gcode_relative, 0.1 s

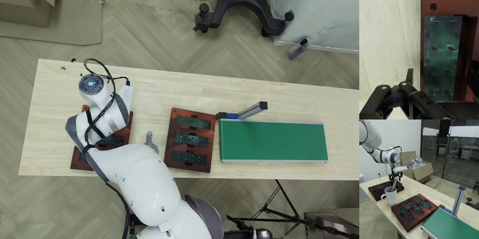R 675 336 58, 0 0 -100, -99 13 0, 75. Camera 454 204 1004, 20 -18 -96, -3 -98 18

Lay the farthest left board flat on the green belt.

G91 G1 X0.4 Y0.0 Z-0.1 A-0.2 B0.0 C0.0 S35.7
